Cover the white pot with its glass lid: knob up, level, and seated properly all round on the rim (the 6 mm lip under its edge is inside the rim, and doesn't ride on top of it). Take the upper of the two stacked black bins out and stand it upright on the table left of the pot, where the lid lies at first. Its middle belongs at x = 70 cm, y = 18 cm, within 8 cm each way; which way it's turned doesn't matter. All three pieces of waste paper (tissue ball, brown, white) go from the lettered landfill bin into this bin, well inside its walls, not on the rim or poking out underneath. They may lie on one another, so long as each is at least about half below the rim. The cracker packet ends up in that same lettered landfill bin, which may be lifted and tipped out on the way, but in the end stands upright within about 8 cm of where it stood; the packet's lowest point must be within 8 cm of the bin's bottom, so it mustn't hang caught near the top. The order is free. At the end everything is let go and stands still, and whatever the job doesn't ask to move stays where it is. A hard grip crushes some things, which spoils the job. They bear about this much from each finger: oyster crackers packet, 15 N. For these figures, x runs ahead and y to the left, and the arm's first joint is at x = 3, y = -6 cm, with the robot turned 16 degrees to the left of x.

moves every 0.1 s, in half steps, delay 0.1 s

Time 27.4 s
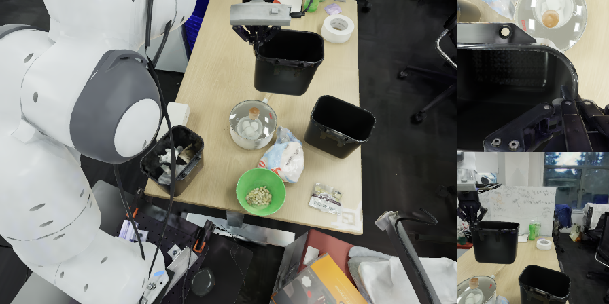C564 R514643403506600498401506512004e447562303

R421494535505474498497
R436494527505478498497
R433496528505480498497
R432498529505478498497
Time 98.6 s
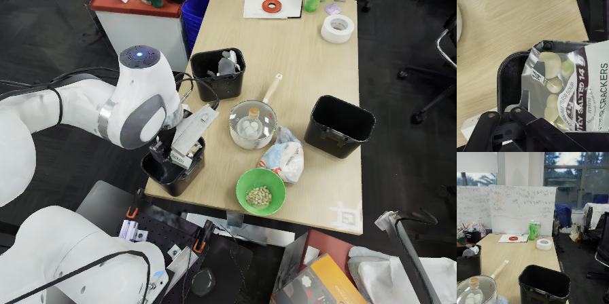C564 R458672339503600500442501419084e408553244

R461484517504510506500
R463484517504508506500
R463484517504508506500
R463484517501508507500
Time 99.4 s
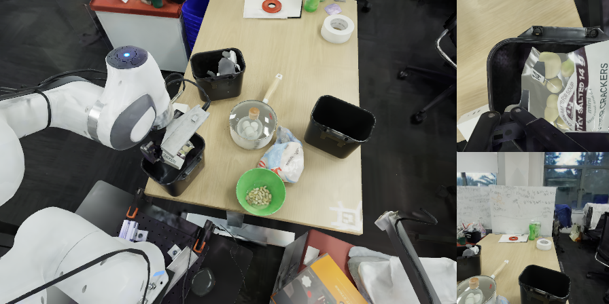C564 R453672339503600500441501419084e406554241

R481484517504508506500
R481484517503506508500
R484486515502506505500
R489486513
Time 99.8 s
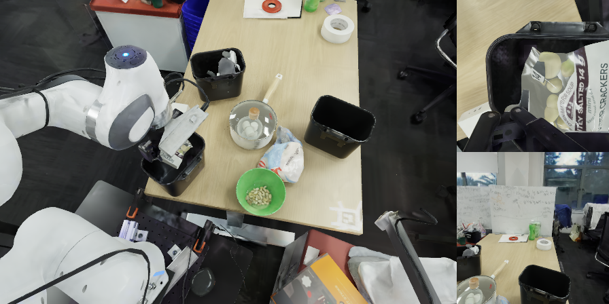C564 R452672340502600501439502421084e406554241

R496490509
R499494506
hold
hold
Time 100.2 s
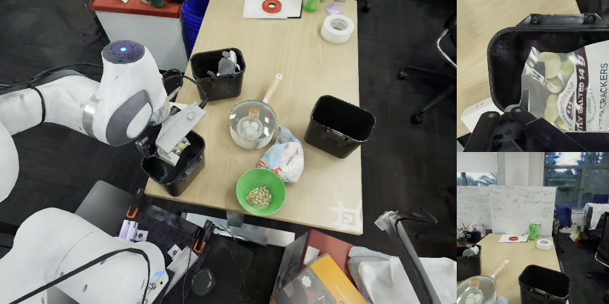C564 R450670341500600501438501422084e406554240

R503504499
R503504499
R503504499
R500504500
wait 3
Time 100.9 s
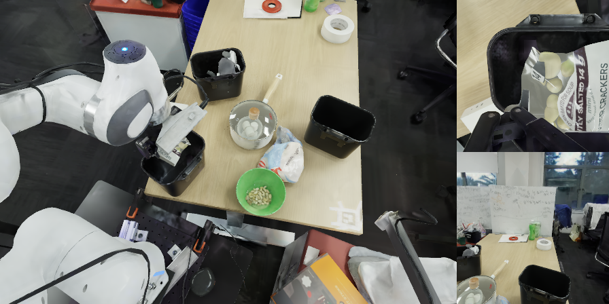C564 R451670341500600501437501422084e407554241

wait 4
R505528503
R509558504
R510574503
R509594500
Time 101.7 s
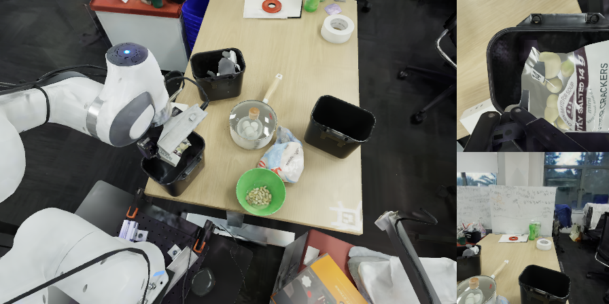C564 R451673342500600501437501422084e408553243

R505602498
R504590497
R501592498
R500594500
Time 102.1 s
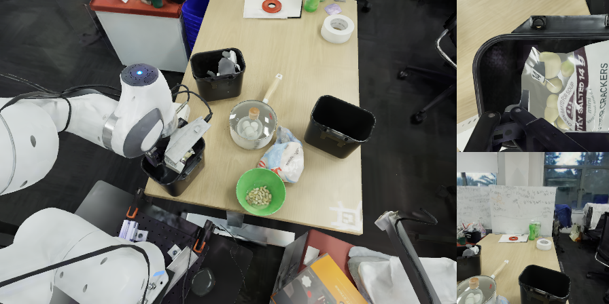C564 R452686342499600501437500422084e414550254

R500584500
R501582498
R504576497
R504556495
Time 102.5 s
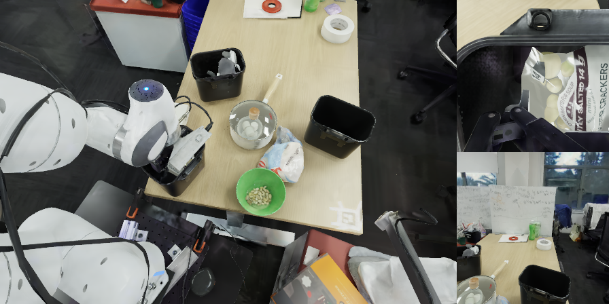C564 R451698342499600501438500422084e421549266

R504552495
R506546496
R505542498
R505536498
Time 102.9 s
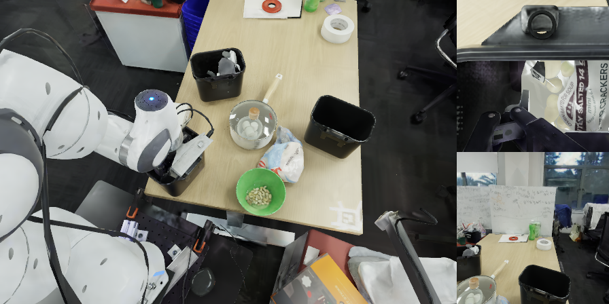C564 R451705342499600501438500422084e426549275

R503532499
R504526502
R503524504
R503522504
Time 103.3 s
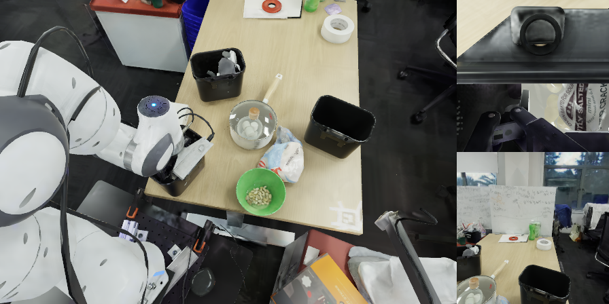C564 R451710341499600500438500422084e430550281

R503522504
R503520504
R503514504
R503508504
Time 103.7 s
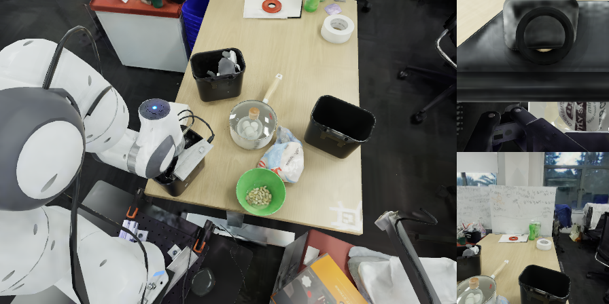C564 R451712341499600500438500422084e432551284

R504502502
R504500502
hold
hold
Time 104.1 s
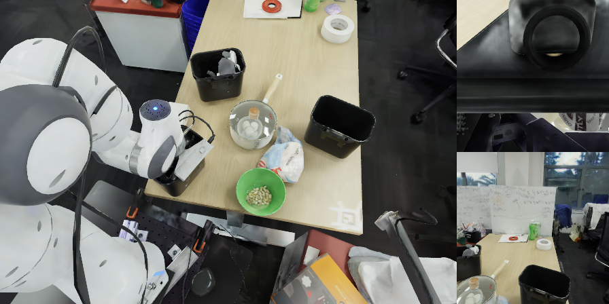C564 R452713342500600501438500422084e433552286

hold
R497500496
R497500496
R500500496
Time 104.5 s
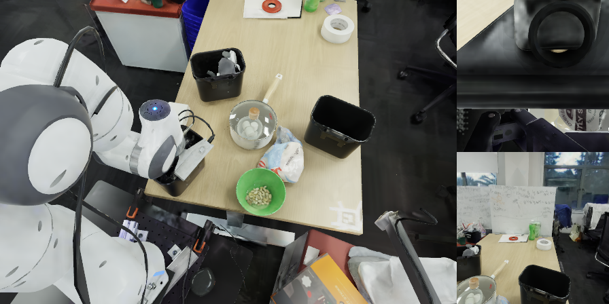C564 R452713342500600501438501422084e433552286

hold
hold
hold
R500498500500498500505
R500498500500498500505
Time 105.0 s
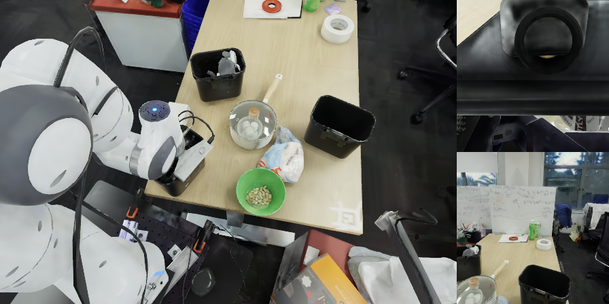C564 R452713342500600501438501422084e433552286

R500498500500498500505
hold
hold
hold
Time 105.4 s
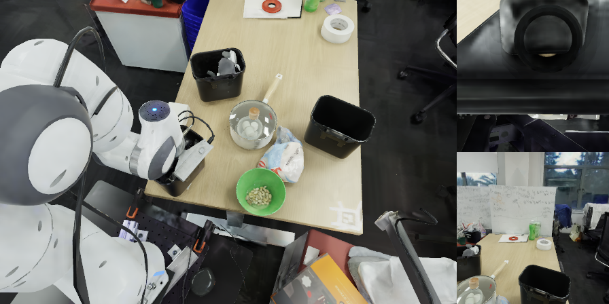C564 R452713342500600501438501422089e433552286

hold
hold
hold
hold
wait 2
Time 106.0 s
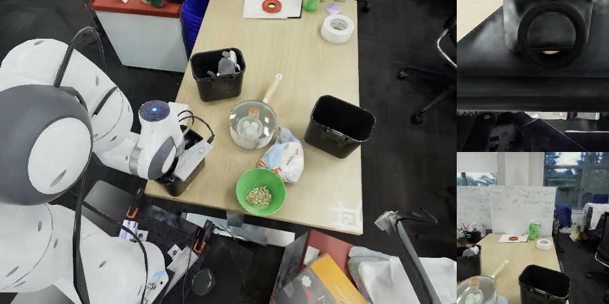C564 R452713342500600501438501421089e433552286

R500474500
R500450500
R501420498
R500398496
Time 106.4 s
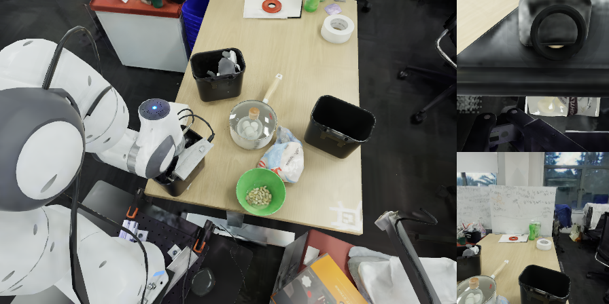C564 R452711342500600501438501421089e430551282

R497376496
R493360497
R490352497
R490348497
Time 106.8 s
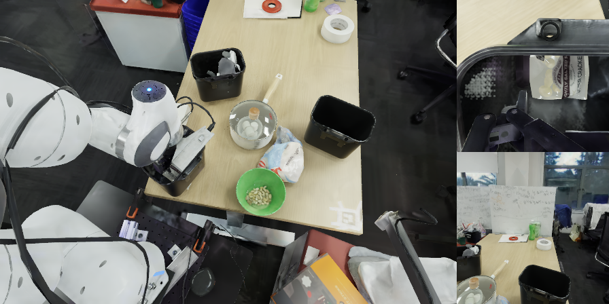C564 R453695342500600500439500421089e419549265

R489348499
R487348498
R487392500
R488436501
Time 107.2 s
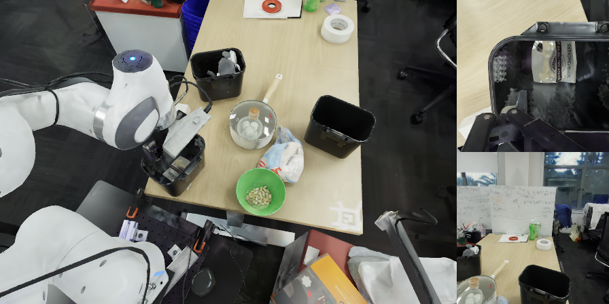C564 R453674342502600501438502421089e407553246

R488474501
R488494501498500508500
R488500501498500508500
R489500504498500508500
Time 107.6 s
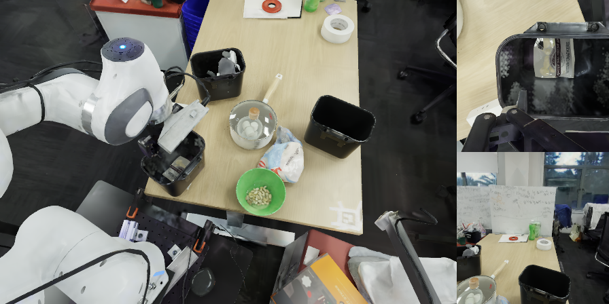C564 R453668341503600502438503421089e404555240

R491500505499500506500
R492500507
R495500506
R497498505
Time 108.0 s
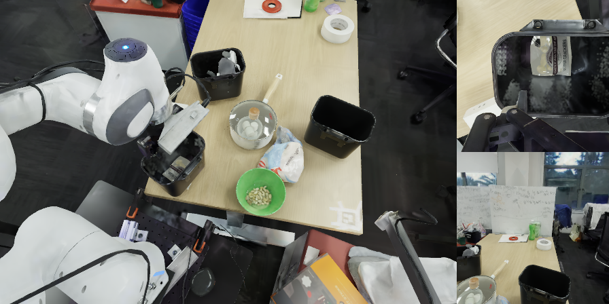C564 R452668341500600502438501421089e405555240

R500498504
hold
hold
hold
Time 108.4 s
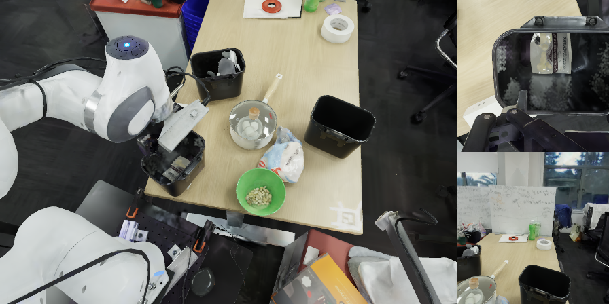C564 R452668342500600501438501421089e406554241

hold
hold
hold
hold
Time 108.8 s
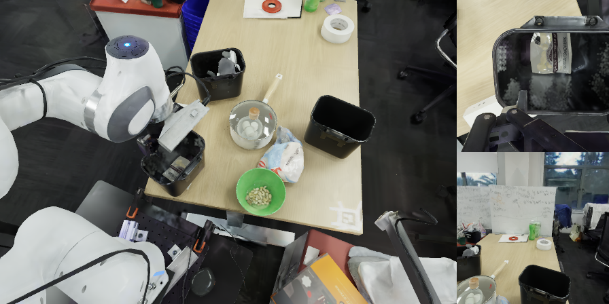C564 R452668342499600501438501421089e406554241

hold
hold
hold
hold
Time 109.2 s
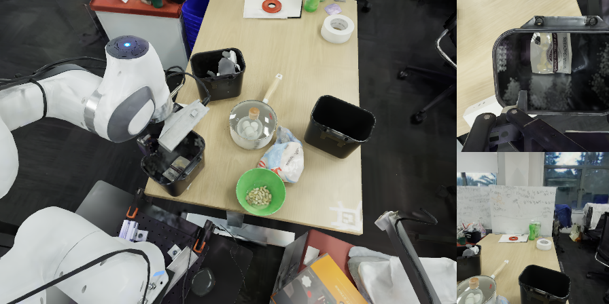C564 R452668342499600501438501421089e406554241

hold
hold
hold
hold
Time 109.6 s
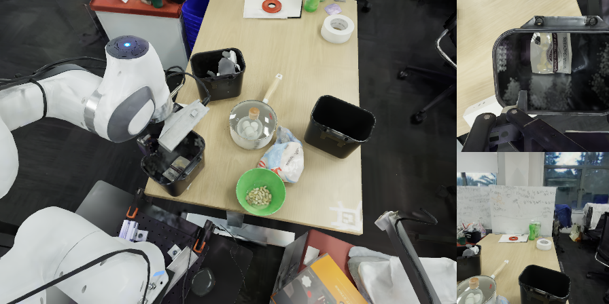C564 R452668342499600501438501421089e406554241

done
